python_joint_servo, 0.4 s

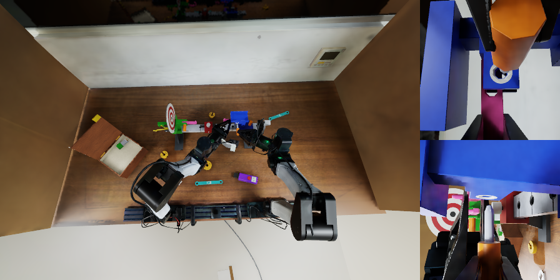R joints -2 78 29 31 -60 72, 331 -118 206, 52 84 -15, -1 -17 -98, 13. L joints -40 105 43 64 2 92, 381 -70 212, 76 -65 3, 2 -2 -100, 13. Camera 40 22 909, 35 0 -94, -3 -100 -1
right.servo_j([-0.044, 1.356, 0.503, 0.546, -1.042, 1.254])
right.gripper.move(0.013)
left.servo_j([-0.700, 1.827, 0.744, 1.125, 0.028, 1.602])
left.gripper.move(0.013)

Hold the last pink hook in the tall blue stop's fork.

right.gripper.move(0.000)
left.servo_j([-0.711, 1.835, 0.736, 1.129, 0.001, 1.602])
left.gripper.move(0.000)
